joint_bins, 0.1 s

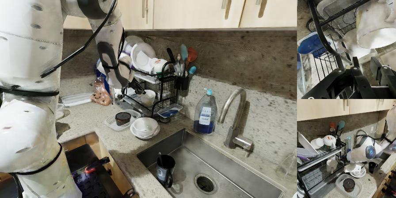R joints -17 15 46 -128 -103 144 146, 594 254 217, 76 -11 -64, 41 85 34, 27. Camera 8 -404 562, 63 66 -41, 73 -69 2

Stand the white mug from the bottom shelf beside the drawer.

130 138 124 135 122 126 129 79
